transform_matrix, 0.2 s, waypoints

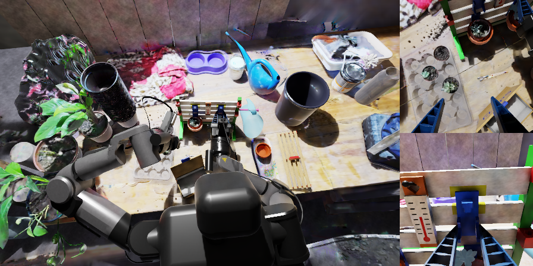R 531 -103 162, 99 -12 -10, -13 -99 -1, 28. L 374 135 268, 43 -18 -88, -40 -92 -1, 60. Camera 19 30 1137, 39 -2 -92, -9 -100 -2
right matrix: 0.096 -0.127 0.987 0.531 -0.026 -0.992 -0.125 -0.103 0.995 -0.014 -0.098 0.162; gripper: 0.028
left matrix: 0.809 -0.397 0.434 0.374 -0.353 -0.918 -0.180 0.135 0.470 -0.007 -0.883 0.268; gripper: 0.060

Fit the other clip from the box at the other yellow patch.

right matrix: 0.103 -0.127 0.987 0.530 -0.027 -0.992 -0.125 -0.103 0.994 -0.014 -0.105 0.160; gripper: 0.044
left matrix: 0.809 -0.398 0.434 0.374 -0.353 -0.918 -0.182 0.135 0.470 -0.006 -0.882 0.268
